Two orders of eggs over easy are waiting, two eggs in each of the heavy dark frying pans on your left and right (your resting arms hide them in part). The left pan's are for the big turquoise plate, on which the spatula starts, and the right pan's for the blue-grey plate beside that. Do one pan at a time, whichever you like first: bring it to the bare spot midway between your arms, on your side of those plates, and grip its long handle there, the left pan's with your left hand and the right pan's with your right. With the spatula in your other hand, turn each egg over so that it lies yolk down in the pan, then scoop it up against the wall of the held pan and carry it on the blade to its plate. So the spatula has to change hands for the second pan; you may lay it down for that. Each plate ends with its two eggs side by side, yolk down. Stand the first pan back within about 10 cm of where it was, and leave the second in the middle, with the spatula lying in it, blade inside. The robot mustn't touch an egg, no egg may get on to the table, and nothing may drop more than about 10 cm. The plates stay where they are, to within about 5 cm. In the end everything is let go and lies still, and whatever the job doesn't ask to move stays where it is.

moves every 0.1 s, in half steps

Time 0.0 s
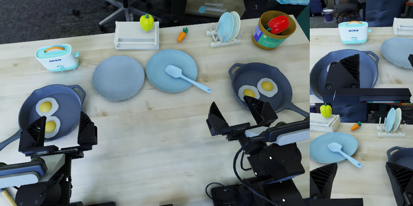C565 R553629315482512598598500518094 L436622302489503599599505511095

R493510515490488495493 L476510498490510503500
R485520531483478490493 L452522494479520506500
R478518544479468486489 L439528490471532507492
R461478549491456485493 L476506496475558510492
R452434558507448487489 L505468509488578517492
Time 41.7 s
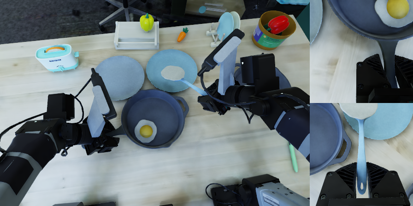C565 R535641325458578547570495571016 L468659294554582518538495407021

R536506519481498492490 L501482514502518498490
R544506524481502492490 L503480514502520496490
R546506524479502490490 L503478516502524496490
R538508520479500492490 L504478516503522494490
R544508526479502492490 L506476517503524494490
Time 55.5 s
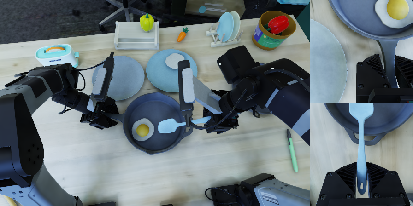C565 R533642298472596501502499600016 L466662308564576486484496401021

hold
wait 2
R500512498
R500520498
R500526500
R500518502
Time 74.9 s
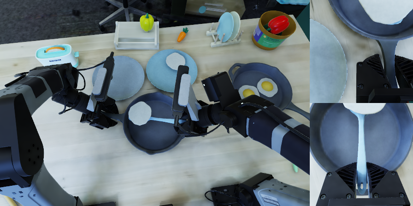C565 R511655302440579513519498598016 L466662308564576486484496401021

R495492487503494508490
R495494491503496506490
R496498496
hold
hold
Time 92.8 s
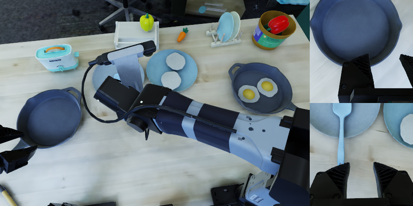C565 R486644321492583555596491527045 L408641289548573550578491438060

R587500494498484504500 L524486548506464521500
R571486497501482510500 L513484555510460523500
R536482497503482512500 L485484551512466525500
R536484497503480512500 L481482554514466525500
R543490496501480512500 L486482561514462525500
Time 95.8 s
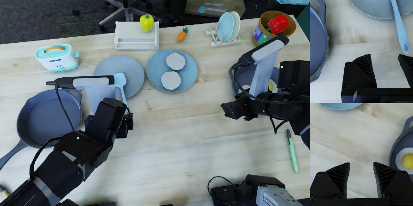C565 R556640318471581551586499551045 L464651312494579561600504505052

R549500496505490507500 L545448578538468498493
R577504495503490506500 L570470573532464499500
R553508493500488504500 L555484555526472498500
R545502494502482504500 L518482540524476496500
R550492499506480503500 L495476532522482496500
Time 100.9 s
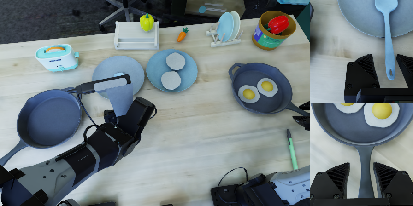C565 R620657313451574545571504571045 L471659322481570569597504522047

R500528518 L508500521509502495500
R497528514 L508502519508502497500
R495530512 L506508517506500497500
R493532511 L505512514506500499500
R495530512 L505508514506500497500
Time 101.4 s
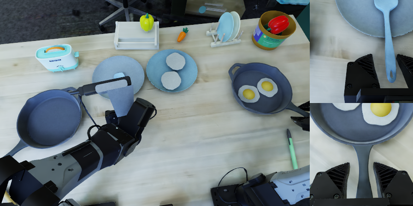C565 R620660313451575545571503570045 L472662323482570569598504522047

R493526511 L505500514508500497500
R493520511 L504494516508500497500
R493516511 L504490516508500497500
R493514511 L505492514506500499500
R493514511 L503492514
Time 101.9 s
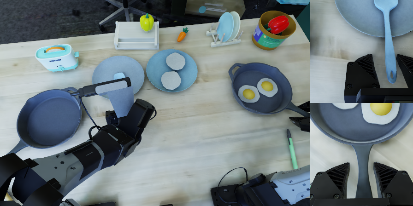C565 R620662314451574546571503571045 L472662323482569570598503522047

R493512509 L503492512
R497506508 L503492512
R500502504 L503492510
L501494508
L499494506
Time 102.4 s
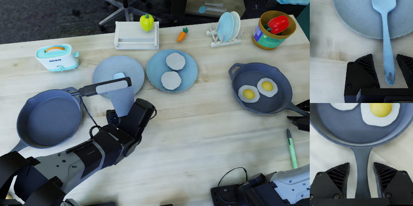C565 R620663315452574546571502571045 L473662324483568571598502522047

L499494506
L500494504
L500496504
L500496504
L500496504
L500496504
L502496502
L502496502
L502496504
L500496502
hold
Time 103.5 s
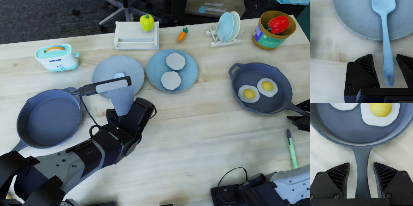C565 R620663315452574546571502571045 L472662325483568571598502522047

hold
hold
R498500498500500500460 L500498500500500500460
R498500498500500500460 L500500500500500500460
R500500498500500500476 L500500500500500500474
R498500498500500500478 L500500500500500500485
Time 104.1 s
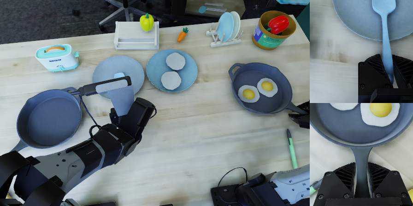C565 R620663315452574547571502571022 L472662325483568571598502522017

R500500498500500500478 L500500500500500500485
R500500498500500500478 L500500500500500500485
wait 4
R492480497495498493490 L500466500
R484462497489498489490 L500430500
R465454491487492487490 L499404494500504500490
R449446485485488485490 L493390485498506500490
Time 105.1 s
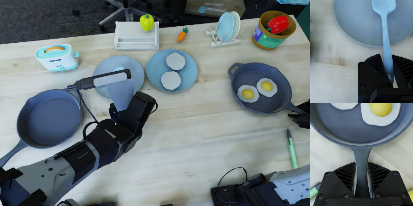C565 R618662314453576545571502570022 L474652327484566573598500522017

R428448477489482487490 L481416462491518505490
R412454470493478489490 L473446443483528510490
R407458465497474494490 L469474425475540514490
R407460465501472494490 L474488417471550513490
R409458467503470494490 L478500414468556515490
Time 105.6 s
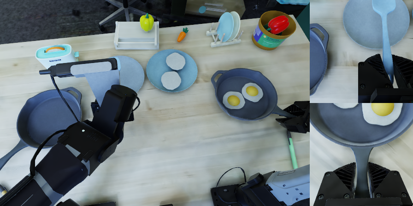C565 R603660309451580535564505577022 L468635321492566575600503508017

R405458467505470494490 L482510412466560515490
R402456471505470494490 L488514415464564515490
R400456471506468497490 L494514417465566513490
R398458474506470499490 L499510422467568511490
R398458476508470501490 L509496428471568507490
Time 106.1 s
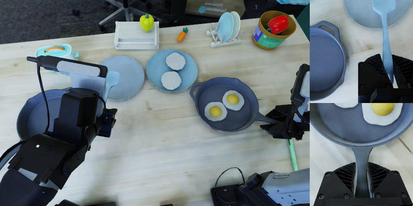C565 R586659303449582527551504586022 L460634310503577563597513479017

R423460485508478501490 L521488448480556500490
R423460487508480503490 L525484452482556498490
R417460488508480503490 L525486452482558498490
R430460492508484505490 L522488458484548497490
R419462490505482507490 L526488460484550495490
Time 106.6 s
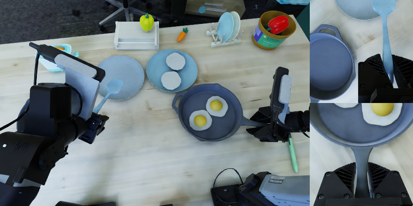C565 R573658300448583520540503592022 L457631305513583554588516455017

R413462490505484507490 L528494458480554496490
R426464495505488507490 L526496462482546494490
R418464496507486507490 L528496462482548494490
R414466500505486509490 L530498461480552494490
R427466505507490507490 L531498465483544492490
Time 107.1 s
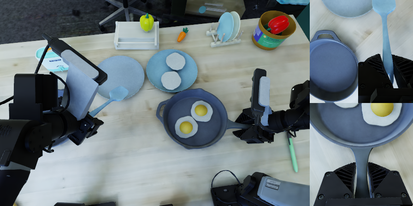C565 R559657297446583513529504596021 L456630302519588543575515436017

R421466509507488507490 L533498465483546490490
R416466514507488509490 L536498463481550490490
R426466521511490507490 L533498467483542490490
R421474525511490509490 L535498467481546490490
R419478529511492509490 L538498463479548490490
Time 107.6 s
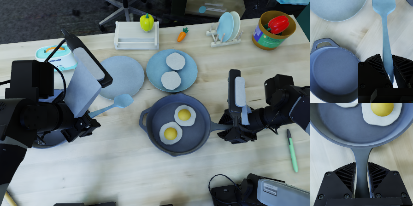C565 R546657296445583505519506598021 L456630301523592531559513420017

R433478534513494509490 L537496465481540488490
R434480536513494509490 L539498465481540488490
R442482539513496509490 L542500462481538488490
R442484543513496509490 L542498464479538488490
R456484540513496509490 L542498464481530486490
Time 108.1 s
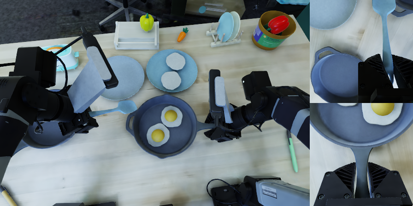C565 R536658298445583502513507599021 L456630301524595521542509410017

R462482541513498509490 L540496463483522484490
R464480541513498509490 L538496461486514483490
R462480541513498509490 L538496463488510481490
R462478541515498509490 L537496465488508481490
R464476541515498507490 L537496465488508481490
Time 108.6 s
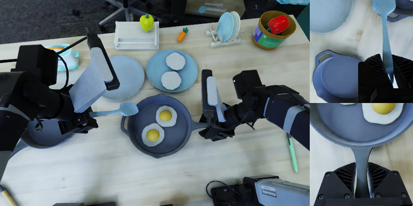C565 R532660298444583500511507599021 L456630300525595518538507408017

R464476541515498507490 L535496469490506483490
R464478543515496507490 L528496477491506485490
R470476543515498507490 L521496486495504489490
R476474542515498507490 L513496491497502492490
R480470540515500507490 L506498497
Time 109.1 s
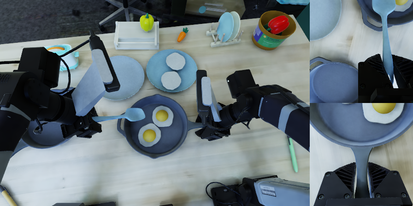C565 R530661299444583499509508599021 L460630296532594513535501406017

R480468540515500507490
R480468540515500507490
R480468540515500507490 L496500502
R482470541515500507490 L496500502
R485472537515500507490 L496500502
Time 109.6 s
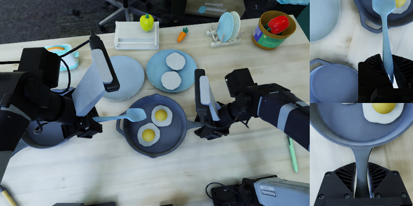C565 R529660300445583499509507599021 L461630296533593512535500406017

R487474531513500509490
R489478527511502509490
R492482523509502509490
R494486518509502507490
R495490516508500505490
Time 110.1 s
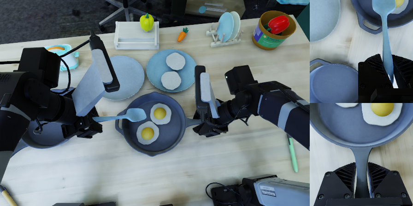C565 R527658301442582501509505599021 L461630296533593512535500406017

R497492512508500503490
R499494510506500501490
R501496508
R501498508
R501498508
R501498506
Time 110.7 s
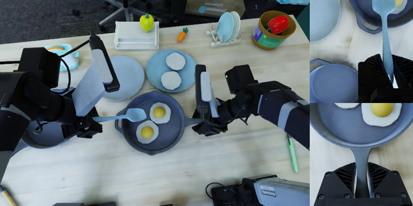C565 R527658302442581502509504600021 L461630296533593512535500406017

R502498504
hold
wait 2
R502506502502500504490 L497528508502502500490
R500512502499500506490 L497550514502506500490
R500514502499500506490 L497560514500506498490
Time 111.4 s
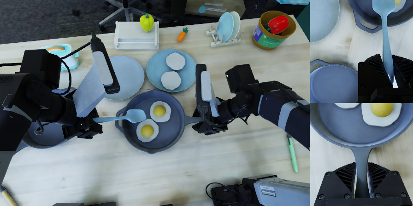C565 R527658304442581504509502600021 L461632296533594511533500406017

R498518498497500508490 L496564518500506498490
R497522494495498510490 L498558522504506496490
R495524489493498511490 L502554522504506496490
R493526485491496513490 L504548518505506494490
R492526483491496513490 L506540519505504494490
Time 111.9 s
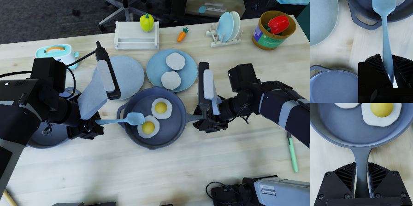C565 R528658306441580506511501599021 L459641297533594511530500405017

R490526481491494511490 L507534515503504494490
R490526481493494511490 L507532511503502494490
R490528481493494513490 L507532507501502494490
R490532479491494515490 L508536503
R490534479491494515490 L508534503
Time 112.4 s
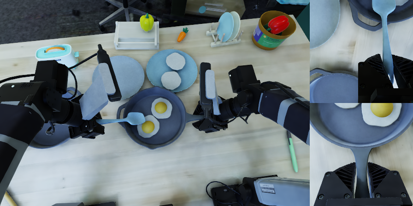C565 R528660306438579505512502599021 L459644299533594511529501404017

R488528479491494513490 L508530503
R488524477493494509490 L508524503
R490522477493494509490 L508520503
R490520477493494507490 L508520501
R490520477493494507490 L508520499
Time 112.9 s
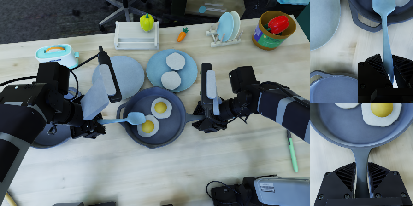C565 R528661306437578505512503599021 L459646299534593512529502404017

R490520477493494507490 L506516499
R490518477493494507490 L504510498
R492514479493494505490 L502504496
R496508482496494502490 L502502496
R496506484496494500490 L502500496
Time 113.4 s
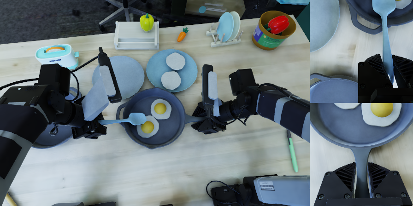C565 R527662306435576504513505599021 L460647299535593512529501404017

R497504484498494500490
R497504486498494500490
R497504486498494500490
R497502488
R499502488
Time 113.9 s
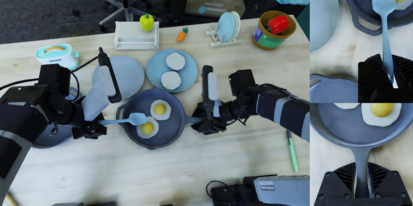C565 R527663305434575504512505599021 L460647299536593512529501404017

R499502488
R499502490
R501502490
R501502492
R503502494
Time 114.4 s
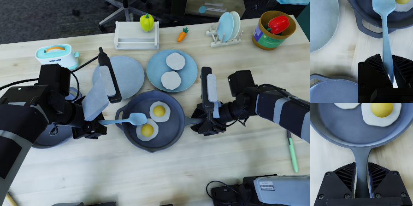C565 R527663304434575502509505599021 L460647299536593512529501404017

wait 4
L498504504
L499508506
L499510508
L501514508
L507512509502500500490
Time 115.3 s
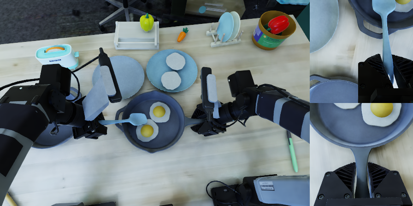C565 R527663304434575502509505599021 L460648299536593511529500404017

L513510509
L519510508
L523510508502498498490
L524510506
L522510506
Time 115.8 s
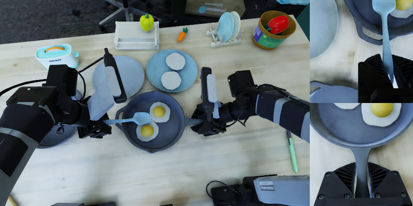C565 R527663304434575502509505599021 L464649300537592512528501404017

L524508506
L524508506
L522506506502498498490
L519506508
L515506509
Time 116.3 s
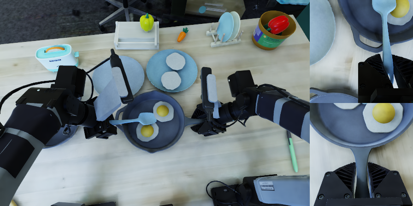C565 R527663304434575502509505599021 L468649300538592511528500404017

L519506510
L519504510
L517504512
L509504513
L503504514
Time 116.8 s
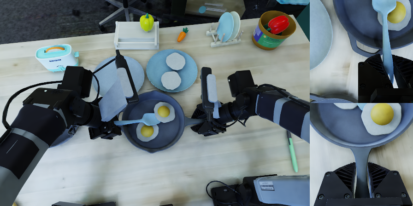C565 R527663304434575502509505599021 L471650299539592510528499404017

L501504514
L501502514
L501502514
L499502512
L499502510
